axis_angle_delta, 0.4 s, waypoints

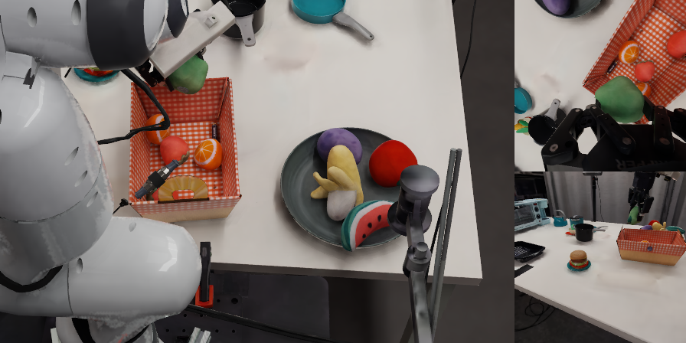R 474 -59 178, 15 -17 -97, -62 75 -22, 64. Camera -388 -197 1107, 58 1 -81, 2 -100 0

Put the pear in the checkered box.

position: 1.0 -1.0 -8.6; rotation: -0.30 0.08 -0.95 3.2; gripper: 2.5
